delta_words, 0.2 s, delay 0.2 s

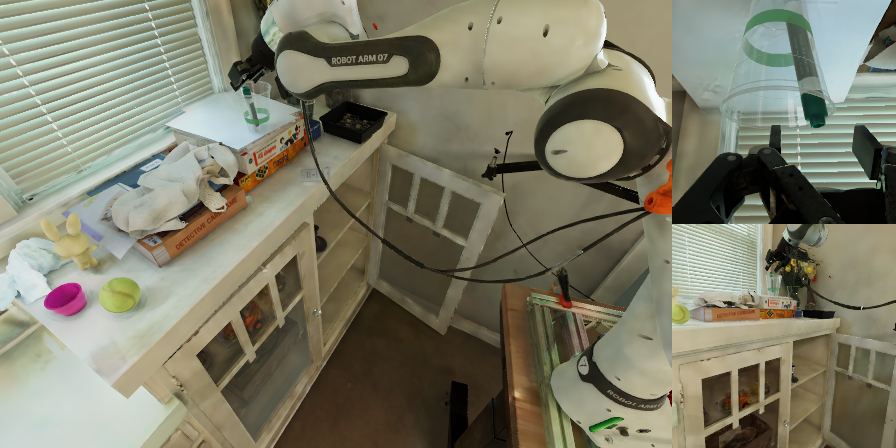R -209 288 774, -61 65 45, -59 0 -81, 57. Camera 932, 0 69 72, 100 0 0

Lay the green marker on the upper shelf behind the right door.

R left 6 down 10 away 3 tipleft 1 close 4
